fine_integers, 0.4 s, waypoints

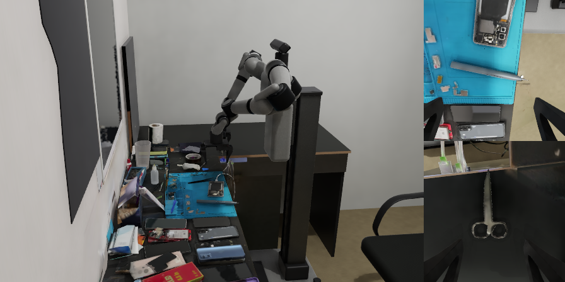R 204 -392 40, 1 0 -100, 99 -11 1, 60. L 302 181 183, -1 0 -100, -100 -1 1, 89. Camera 499 1796 872, -10 -93 -34, -99 11 0
20365,-39171,4009,23357,20923,29,6032,30169,18076,18340,22234,-22101,-196,8931

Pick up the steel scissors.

19537,-39299,812,23434,20765,108,6098,30169,18076,18340,22234,-22101,-196,8931
